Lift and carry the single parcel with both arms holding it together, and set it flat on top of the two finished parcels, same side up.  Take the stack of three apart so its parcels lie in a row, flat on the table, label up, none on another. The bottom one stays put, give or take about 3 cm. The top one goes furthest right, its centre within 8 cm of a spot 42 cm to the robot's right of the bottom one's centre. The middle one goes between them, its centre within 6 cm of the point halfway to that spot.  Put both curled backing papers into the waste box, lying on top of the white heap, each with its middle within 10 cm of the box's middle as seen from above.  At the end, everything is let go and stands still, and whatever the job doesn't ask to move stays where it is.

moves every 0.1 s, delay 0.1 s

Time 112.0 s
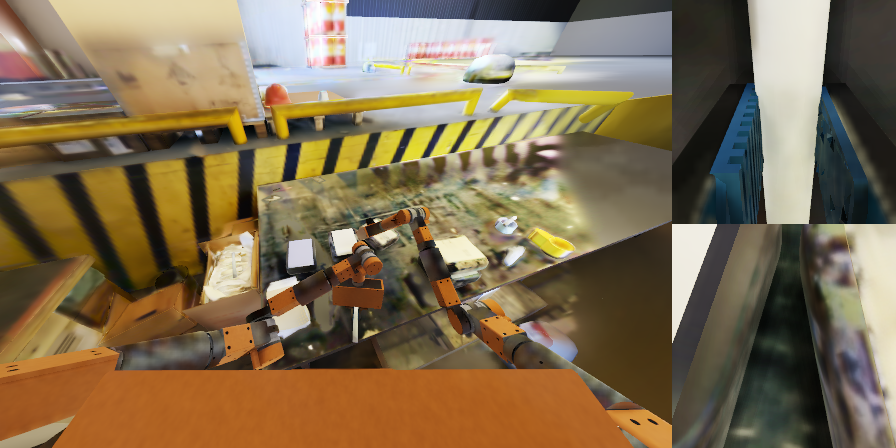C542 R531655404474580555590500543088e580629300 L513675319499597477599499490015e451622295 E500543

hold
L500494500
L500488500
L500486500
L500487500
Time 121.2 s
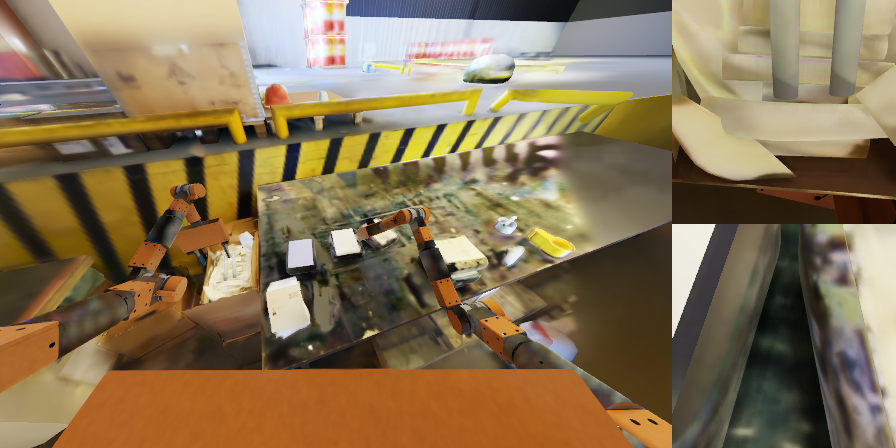C542 R531655404474580555590500543088e580629300 L372657371511597478592498539087e374606313 E500543

hold
hold
hold
hold
hold
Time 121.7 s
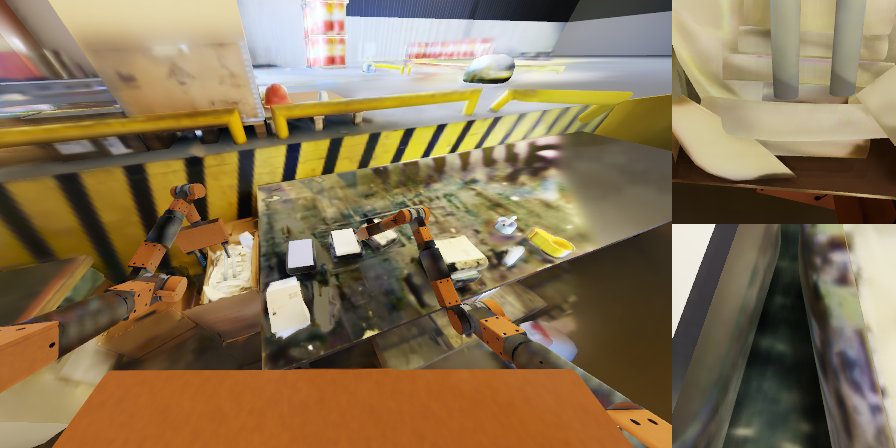C542 R531655404474580555590500543088e580629300 L372657371511597478592498539087e374606313 E500543

hold
hold
hold
hold
hold
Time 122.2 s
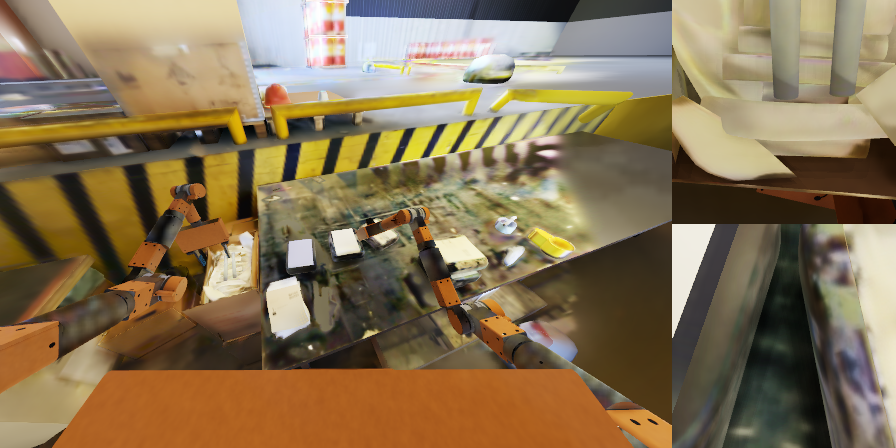C542 R531655404474580555590500543088e580629300 L372657371511597478592498539087e374606313 E500543

done
